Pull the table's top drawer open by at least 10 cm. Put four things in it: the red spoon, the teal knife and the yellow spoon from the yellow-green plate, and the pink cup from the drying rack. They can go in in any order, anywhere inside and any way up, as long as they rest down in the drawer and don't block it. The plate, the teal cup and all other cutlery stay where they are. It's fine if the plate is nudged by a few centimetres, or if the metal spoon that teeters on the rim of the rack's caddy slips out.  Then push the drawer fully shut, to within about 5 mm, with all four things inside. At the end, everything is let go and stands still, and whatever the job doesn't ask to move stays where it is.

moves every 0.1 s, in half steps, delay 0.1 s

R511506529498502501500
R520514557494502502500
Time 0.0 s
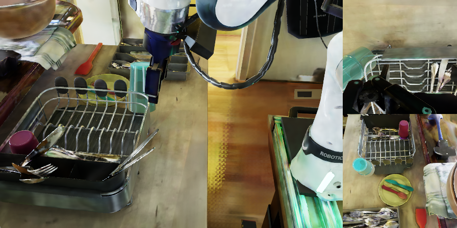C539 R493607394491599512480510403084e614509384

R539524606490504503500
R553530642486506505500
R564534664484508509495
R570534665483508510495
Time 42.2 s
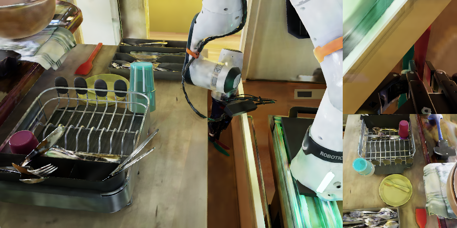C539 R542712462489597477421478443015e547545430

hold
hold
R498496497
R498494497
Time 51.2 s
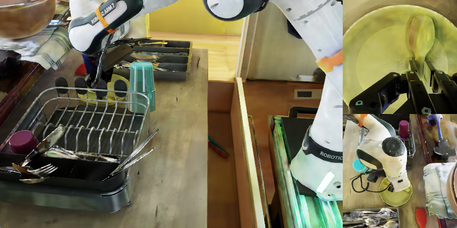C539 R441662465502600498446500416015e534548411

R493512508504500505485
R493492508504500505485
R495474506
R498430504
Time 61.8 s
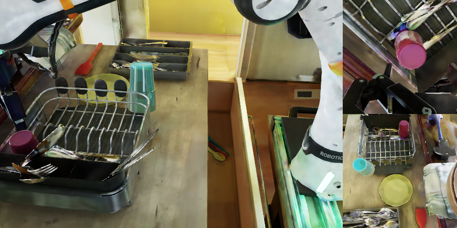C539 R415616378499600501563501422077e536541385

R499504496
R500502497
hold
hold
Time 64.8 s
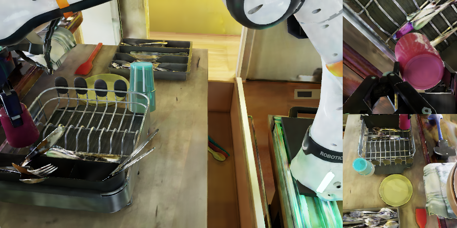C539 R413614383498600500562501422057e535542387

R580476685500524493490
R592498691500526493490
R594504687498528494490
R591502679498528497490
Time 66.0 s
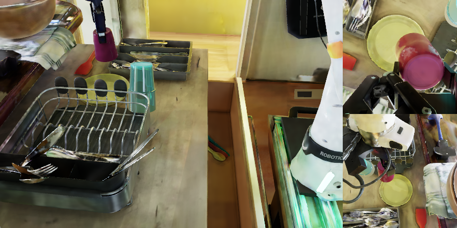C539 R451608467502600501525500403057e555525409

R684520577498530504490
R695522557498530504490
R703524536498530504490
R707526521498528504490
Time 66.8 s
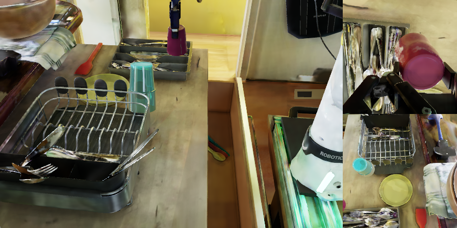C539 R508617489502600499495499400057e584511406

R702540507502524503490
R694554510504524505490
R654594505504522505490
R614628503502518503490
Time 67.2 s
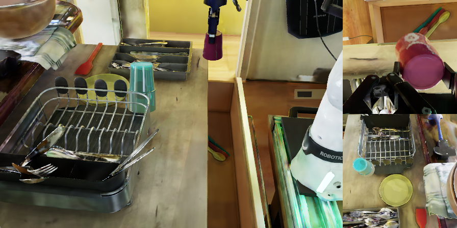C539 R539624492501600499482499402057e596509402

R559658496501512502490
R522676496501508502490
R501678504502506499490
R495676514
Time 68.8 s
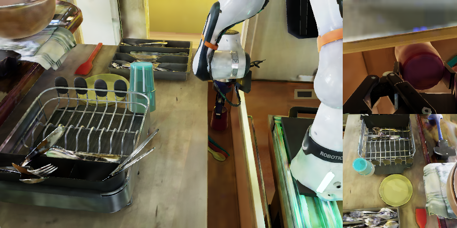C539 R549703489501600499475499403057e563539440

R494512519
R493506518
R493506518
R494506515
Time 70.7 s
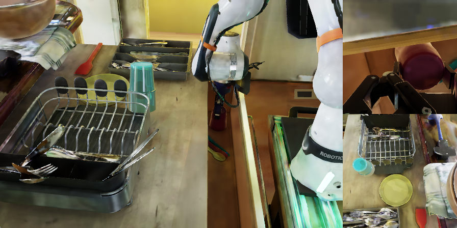C539 R548704491500600500474500403060e563541442

R505464496500500500513
R504428492
R509398488
R508358481497500500488
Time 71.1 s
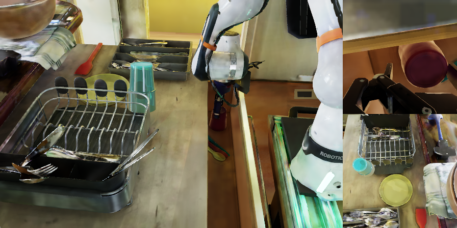C539 R548703494500600501474501403076e563540441

R509328468494500499488
R515310459494502499479
R521304452493502500488
R568340444491504502465
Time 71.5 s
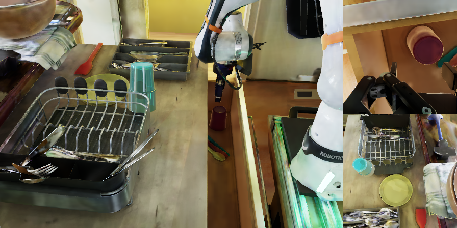C539 R548684498501600503475503403059e568528431

R612378439490504503474
R653434438488506504460
R672476440488506507460
R647536443481510514464
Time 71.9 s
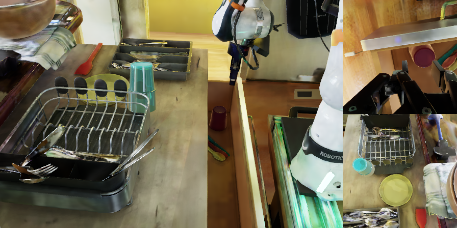C539 R563668497500600502473502404031e580518421

R613582448477516522473
R559618456473524530483
R521644467467528537492
R481638482462532543500
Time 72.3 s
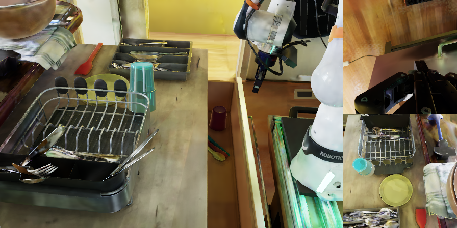C539 R582679491489599494464491407000e585521429

R459624495460536550500
R449586505463534547500
R447554512469530543500
R442524513473526537500
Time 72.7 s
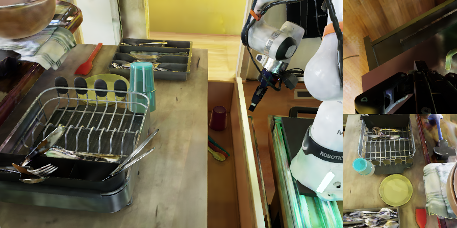C539 R580698489466592481452466419000e587534448

R437504509476524535500
R432492506477524532500
R430488502477524529500
R407488502475524531500
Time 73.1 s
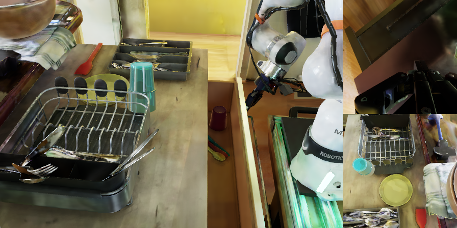C539 R573702491450583477450450429000e591542455

R372484505473526535500
R340484506474522532500
R322482508477518527500
R316480510483510520500
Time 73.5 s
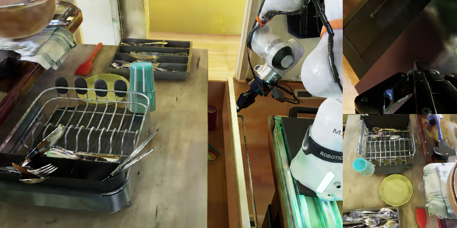C539 R561703492437574477449438440000e592547458

R319478508487504512500
R348478506490502507500
R378478503492500503500
R413480500494500502500
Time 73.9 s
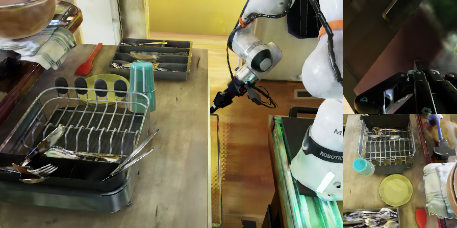C539 R538703494431569476452432444000e587551459

R442484499
R459488498
R464490499
R473490497
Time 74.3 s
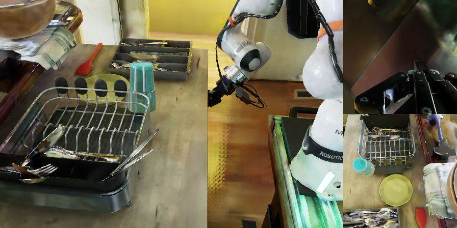C539 R528702494430568475453431444000e583552459

R475488496
R478488494
R478486494
R478486494
R478486494
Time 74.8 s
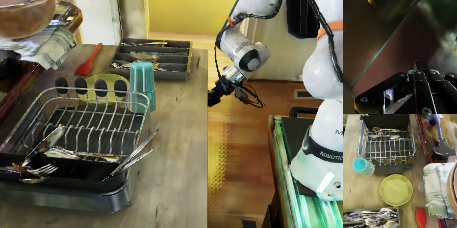C539 R528702495431568476452431445000e583552459

R478486494
R480486493
R480486493
R480486493
R480486493
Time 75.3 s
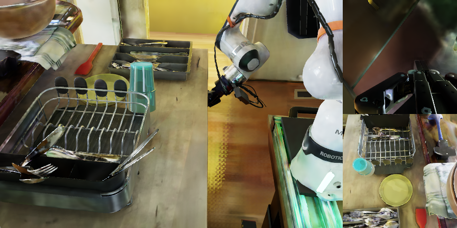C539 R528702495431568476452432445000e583552459

R480486493
R480484493
R480484493
R510482490497498500514
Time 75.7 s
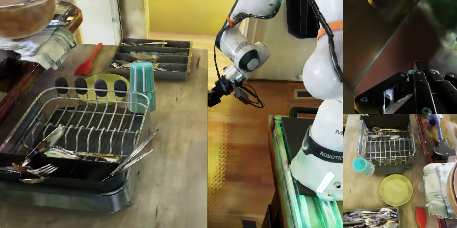C539 R528702495431568476451432446000e583552459

R540480487497498500506
R579464486500498493540
R615448484502498486538
R624434480504496482540
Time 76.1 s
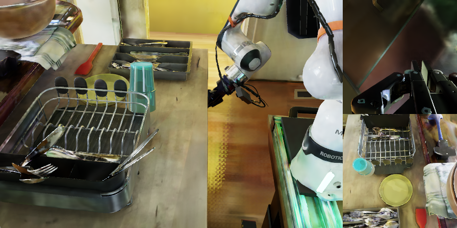C539 R532703496432570477450433446013e584551459

R617422476504496479540
R580432470502496486540
R551450467500498490540
R532468466498498491540
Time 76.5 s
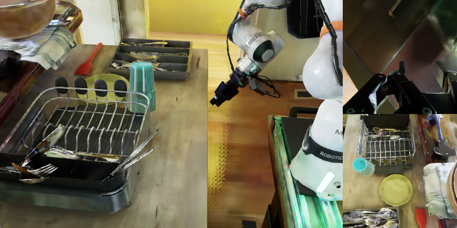C539 R544696498437575479445438443048e586544455

R528482467497498492532
R526486468497496492523
R524486472496496495514
R521484477498498497505
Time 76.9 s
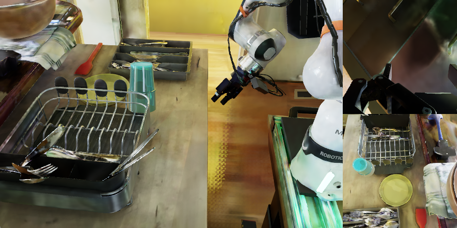C539 R546695495438576479445439443081e586541453

R515486486
R507490492
R503494498
R498500501
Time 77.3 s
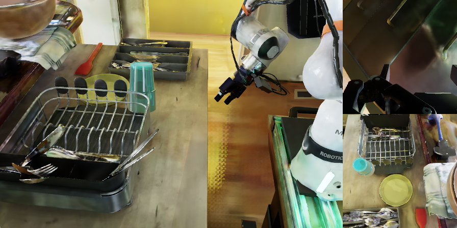C539 R548693493439576478444439443084e587539451

R498504501
R497504502
R497504502
R498504501
R500504503
R500504503
R500504503
R497504502
R497504502
R497504502
R497504502
R496502505
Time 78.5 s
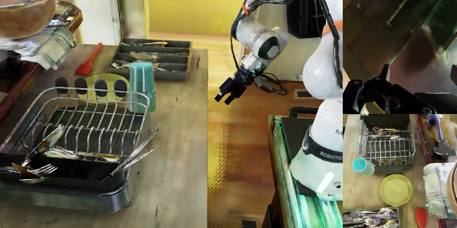C539 R548693493440577478444439444084e587539451

R496500505
R498500504
hold
hold
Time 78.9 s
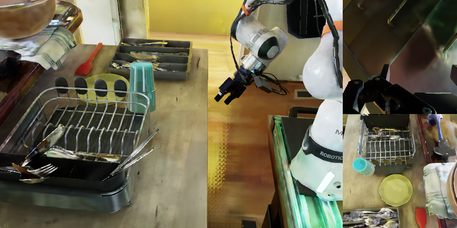C539 R548693493440577478444439443084e587539451

hold
hold
hold
hold
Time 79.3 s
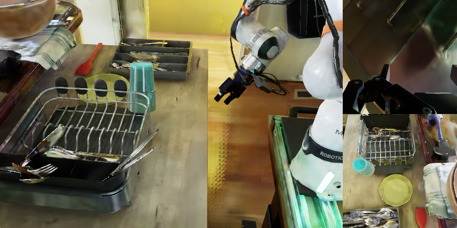C539 R548693493439576477444439443084e587539452

done
